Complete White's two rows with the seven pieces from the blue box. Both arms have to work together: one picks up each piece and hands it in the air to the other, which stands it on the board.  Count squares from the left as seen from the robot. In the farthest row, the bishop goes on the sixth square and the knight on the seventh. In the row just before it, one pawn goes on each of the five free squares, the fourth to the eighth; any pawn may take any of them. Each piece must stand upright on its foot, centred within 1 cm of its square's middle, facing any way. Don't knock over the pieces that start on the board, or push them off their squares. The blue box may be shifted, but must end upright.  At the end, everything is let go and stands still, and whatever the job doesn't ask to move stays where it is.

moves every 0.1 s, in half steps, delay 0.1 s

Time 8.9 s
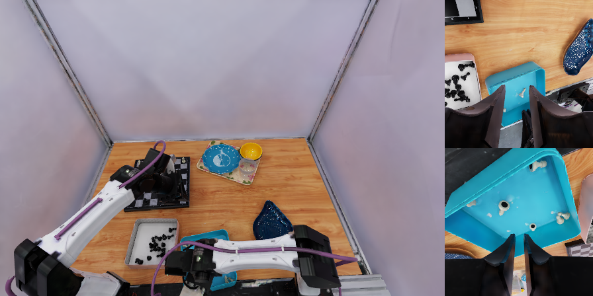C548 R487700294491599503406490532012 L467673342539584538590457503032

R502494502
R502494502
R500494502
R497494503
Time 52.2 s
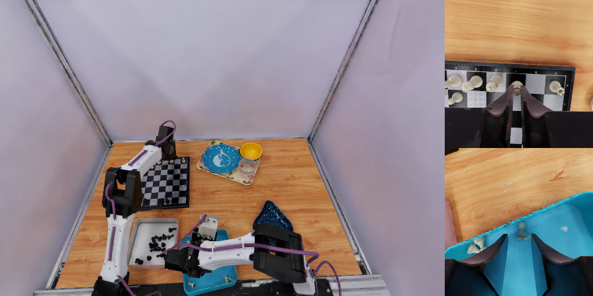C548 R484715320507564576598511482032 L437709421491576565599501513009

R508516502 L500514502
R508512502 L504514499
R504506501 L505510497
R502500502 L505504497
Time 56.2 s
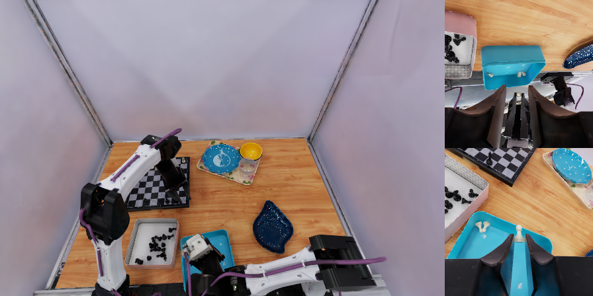C548 R485688312461527588584470546015 L468683343532593483588478543030

R491476494502498511500 L562492364481496485500
R491478494501500513500 L551506403490496490500
R493480494500500510500 L535510446494496492500
R495484495500500508500 L521512464495496495500
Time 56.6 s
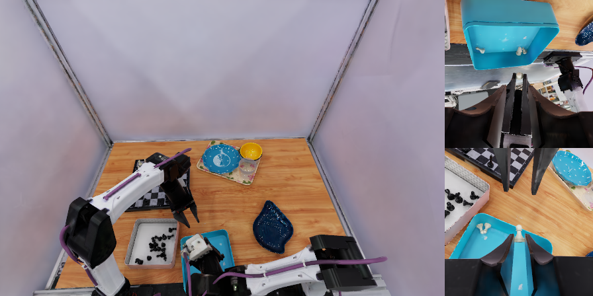C548 R484686311460525588584471546015 L477682323536589474587478544030

R497490495 L509502478
R497494497 L504496482
L502490482
L501490480
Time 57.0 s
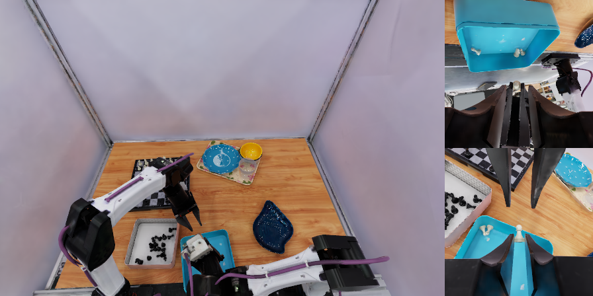C548 R484685311460524588584473546015 L478685322537589475586477547030

L499490479
L499490479
L498492481
L499494485
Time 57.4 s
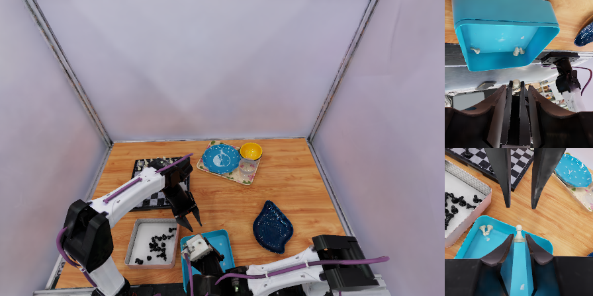C548 R484685311460524588584473546015 L478684321538589475585477547030

L498500489
L497502493
L497502497
hold
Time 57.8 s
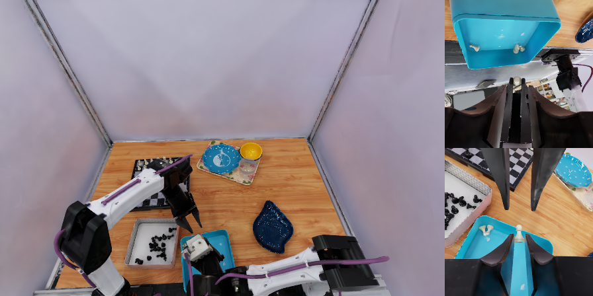C548 R484685311460524588585473546015 L479683320539588474585476546030

hold
L507510495
L514518493502498500500
L514518493
L516516493
L516508500507498497500
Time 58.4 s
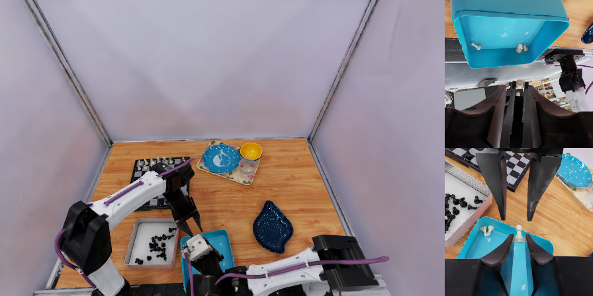C548 R483684311459524588585474546015 L479686317538588471586479547030

L515508499507498497500
L513508497506500499500
L513510497
L510508500
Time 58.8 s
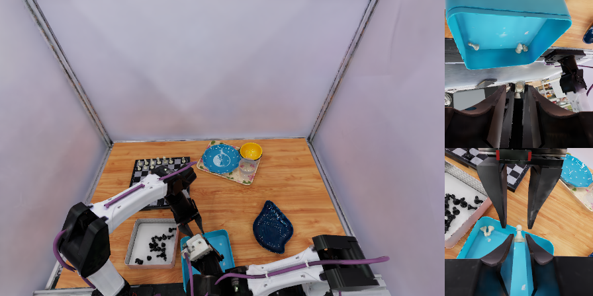C548 R483684311459524588585474546015 L481687315538588472586478547030

L508508500
L506508501504500499500
L505506503
L505504505
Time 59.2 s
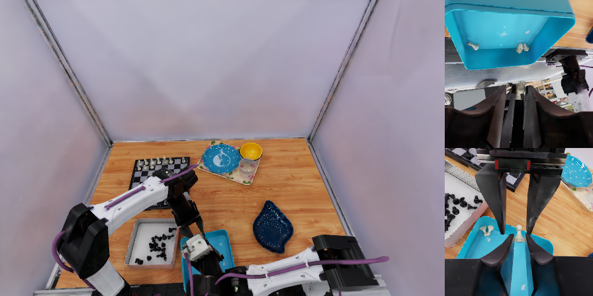C548 R483684311460524588585474546015 L482688313538588471586478546030

L505504507
L505504507
L505502507
L505502507
L505502505
L503502505
L501502504
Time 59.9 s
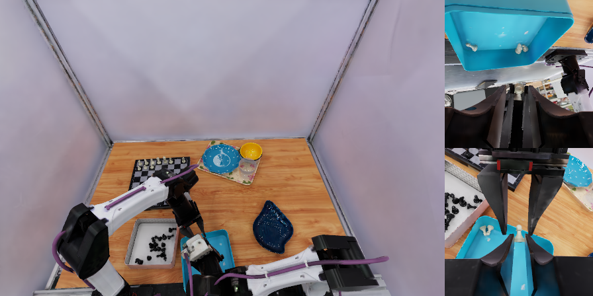C548 R483685311460524588585473546015 L482688313538588472586477546030

L499502504
hold
hold
hold
L498502502502500502476
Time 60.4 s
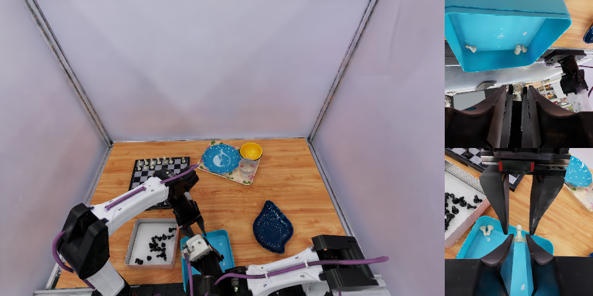C548 R483685311460524588585473546015 L483688314538588473586477546030

L498502500500500500476
L498500500500500500483
hold
hold
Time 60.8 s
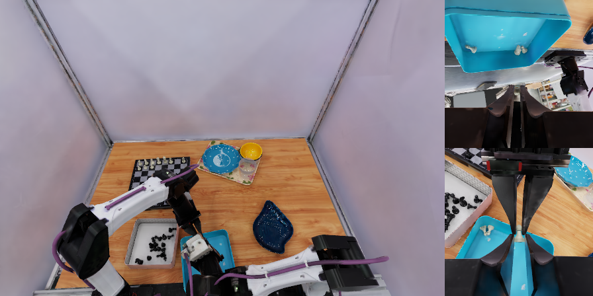C548 R483685311459524588585473546015 L482688314538588473586477546008

hold
R502500500500500500514
R502500500500500500509
R502500500500500500507
hold
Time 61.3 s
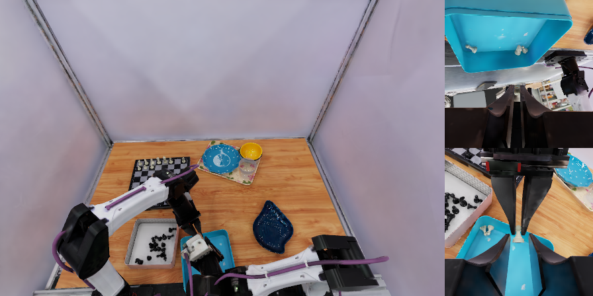C548 R483685311459524588585473546025 L482688314538588473586477546008

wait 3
L492494500500502502500
L484490500498504502500
R498496489497498503500 L466478525500506502500
R496492481494496507500 L451468552502508502500
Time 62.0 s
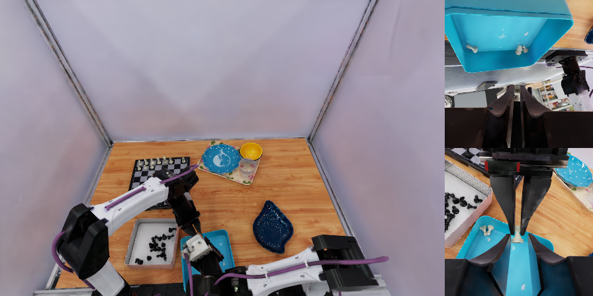C548 R483685311459524588585474546024 L482688314538588472586477545008

R477516468484486515504 L428470600513508505500
R455538457472476524500 L413488630518510510500
R448564468462470530500 L403510644530514519500
R452588479456466529500 L400518651541518526500
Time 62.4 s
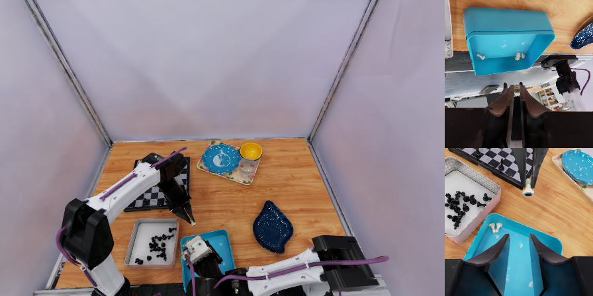C548 R481685308456526586584479550027 L474683326538590479586474544008

R469590491467476517500 L400516658556522531500
R478572499477484509500 L401512664568524534500
R479540493486490509500 L399510674578524536500
R485522493490492508500 L398508686588524539500
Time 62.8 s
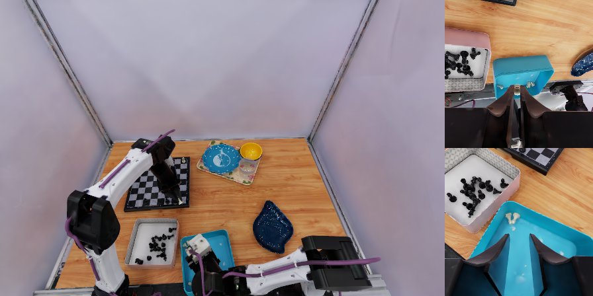C548 R477697306444535575579494561027 L459683350525597502592475531008

R493514496494496507500 L400504693591524539500
R498516500495498503500 L401496699595524540500
R502518500 L401494691591522539500
R502518500 L398484686590520537500
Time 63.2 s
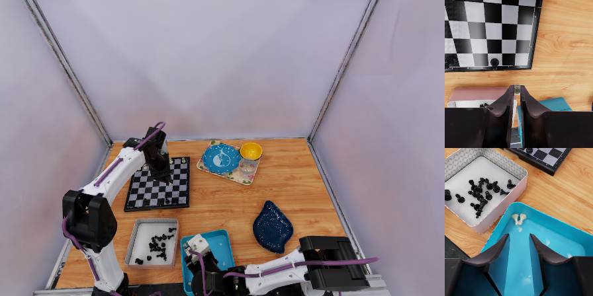C548 R475697306442535574578498563027 L446686373513593535598482513008

R504518501 L398476684585518534500
R502510500 L398470684579516530500
L403482681568512526500
L406512677555508521500
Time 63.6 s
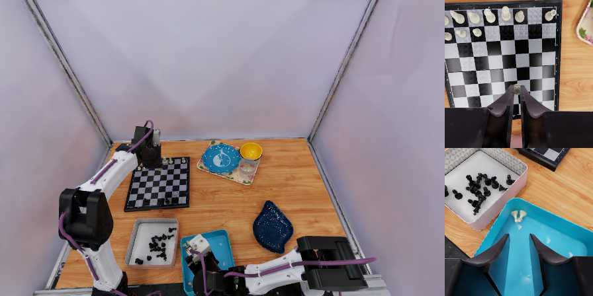C548 R476700306442536573578498563027 L433687391506580560600492502008

L433552630534504514500
L461562590522504509500
L485536556519504504500
L497520538518504502500
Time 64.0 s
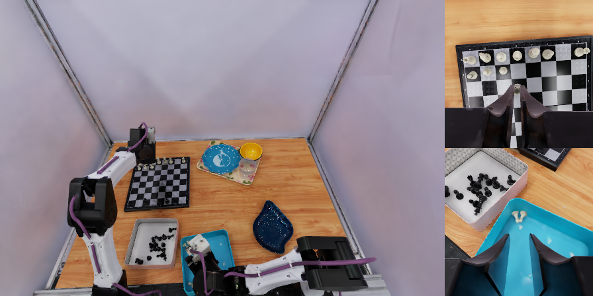C548 R476700306441536572577499563027 L421695407500572570600500500008

L499514533514502501500
L500512529510502500500
L498508526508502502500
L499508524508502502500
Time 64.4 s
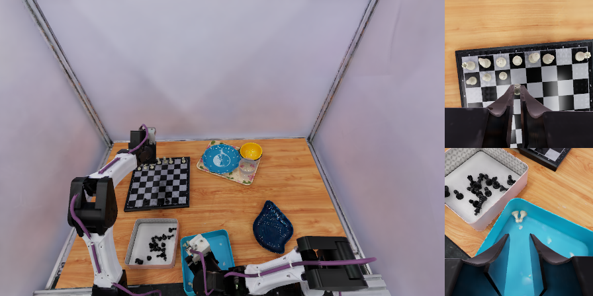C548 R476700306441536572577499563027 L421697409501569573600500499008

L499510524508502502500
L499510524508502502500
L499508522506502501500
L498502516
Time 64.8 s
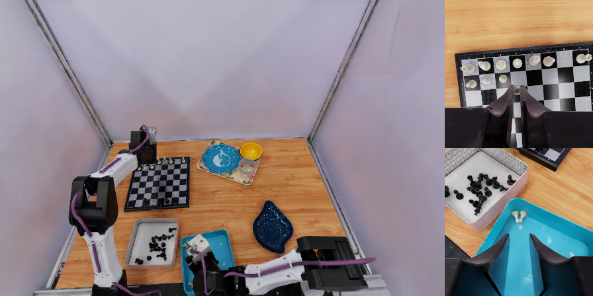C548 R476700306441536572577499563027 L421697410501568573600501499008

L500494510
L500486508
L498486508
L499488504
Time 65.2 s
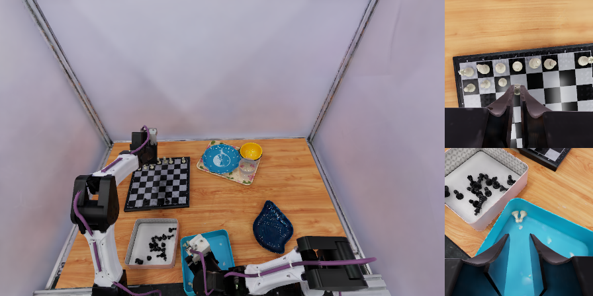C548 R476700306441536572577499563027 L421699411501567574600501498008

L499490504
L499490504
L500490502
L498494500
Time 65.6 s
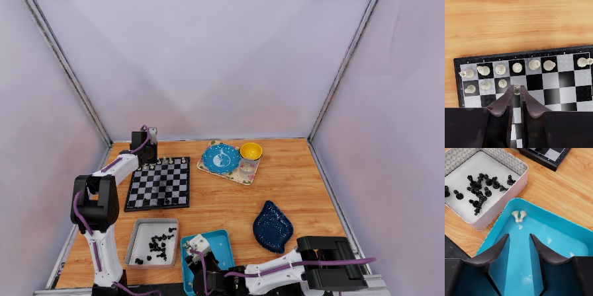C548 R476700306441536572577499563027 L421698412501567575600501498008

hold
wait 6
R481516512501498506500 L500512502502500498500
R461532526501496513500 L503524507506500499500
R457554533502496511500 L503538505
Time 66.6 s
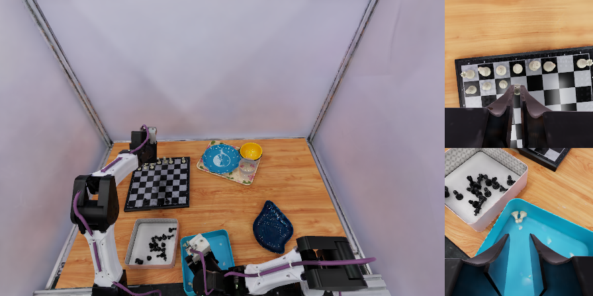C548 R475700307442535573578499563027 L421698412501566575600501498008

R463562528501494506500 L503552503502500498500
R471536512501492506500 L503552497
R472524506501492506500 L504552499
R474520504501492506500 L503556495
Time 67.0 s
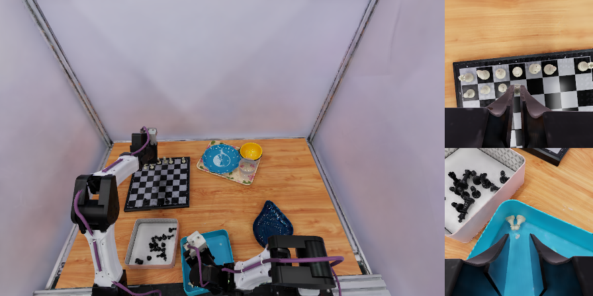C548 R472710312443536574579498561027 L421700413501564577600501498008

R478522505499492504500 L503556495
R478522507500494502500 L504560493
R476512507499494504500 L504556493494498501500
R474508506501494504500 L504552493
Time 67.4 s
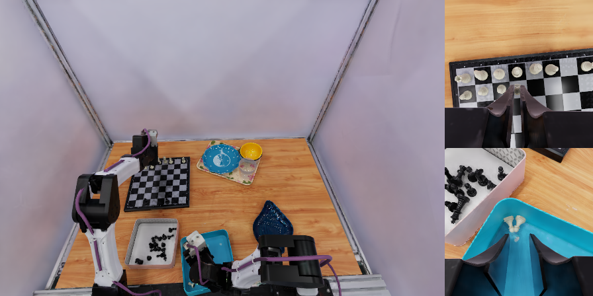C548 R472714314443536574579498562027 L421703413501564577600501498008

R470504505501492504500 L502552492
R468498507501494506500 L504550491
R466494505500494508500 L504550491
R468494507500494508500 L503552488494500499500
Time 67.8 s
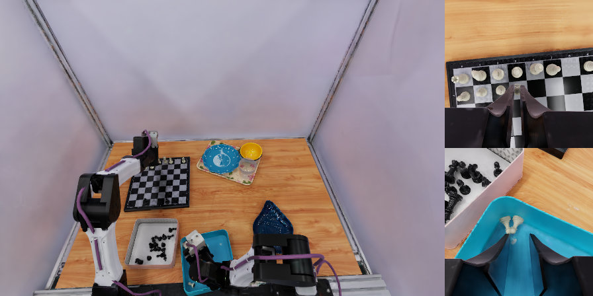C548 R471717316444537574579497561027 L421705413501564577600501498008

R470498505501494506500 L503554488494500501500
R472498504501494506500 L503550488494500501500
R475498500499494504500 L503546488494498501500
R478498497499494504500 L502542490
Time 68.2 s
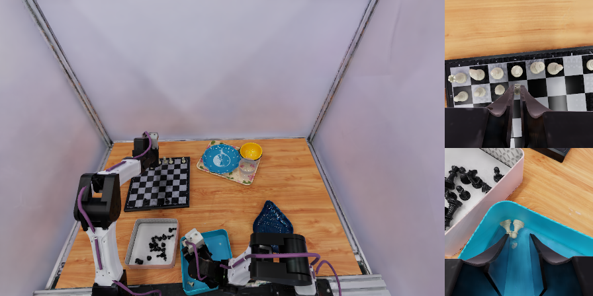C548 R470717317444536574579498561027 L421707413501565576600501498008

R478498497500494502500 L502538490
R479498495500494502500 L502538490
R481498496500494502500 L502538490
R484498496500494502500 L504536491
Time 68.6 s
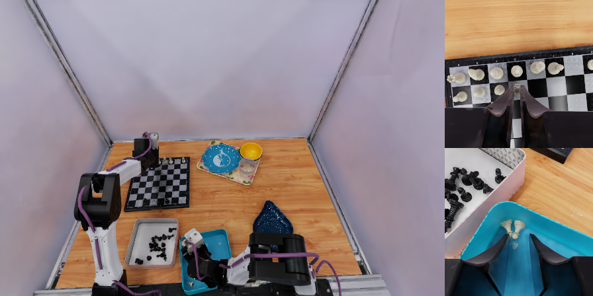C548 R469717317444536574579498561027 L421707413501564576600501498008

R490498498 L504524493
R494498499 L504508499
R496498499
hold
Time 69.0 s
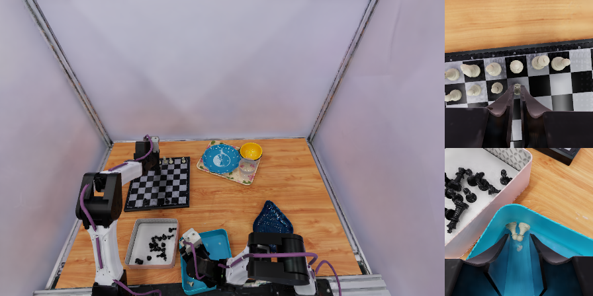C548 R467717317442536573578498563027 L421712412501566575600501498008

hold
hold
hold
R497498505 L500502500
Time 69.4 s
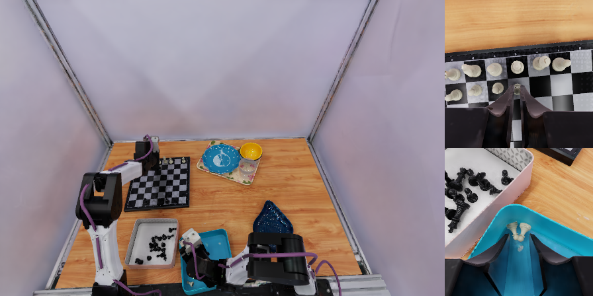C548 R467717317441536572577499563027 L421712412501566575600501498008

R492500508 L500504500
R491500510 L500504500
R494500507 L500504498
L500504498
hold
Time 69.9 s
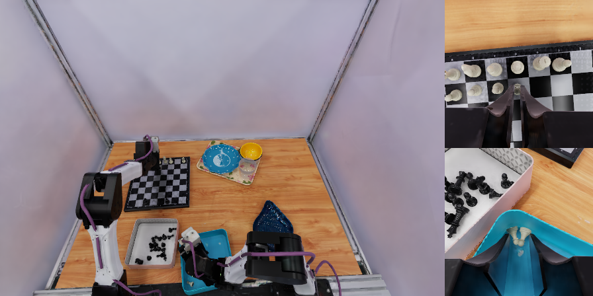C548 R466717318441536573578499563027 L421712412500566575600501499008

hold
hold
hold
hold
hold
L498504498
hold
hold
hold
L500502498
L500502498
hold
hold
L500502498
L500502498
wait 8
R500500500500500500483 L500502498498500500513
